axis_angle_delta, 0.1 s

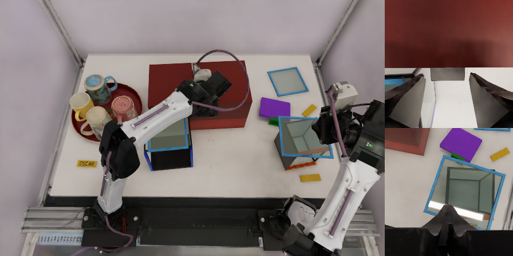R 214 -335 305, 79 22 -58, 27 -96 0, 0. L 344 -4 175, 58 4 -81, 7 -100 0, 60. Camera -174 9 981, 49 2 -87, 1 -100 -1

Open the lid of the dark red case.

right position: 0.0 0.0 0.0
left position: 0.3 -0.3 -1.0; rotation: -0.24 0.64 -0.73 0.8; gripper: 6.0
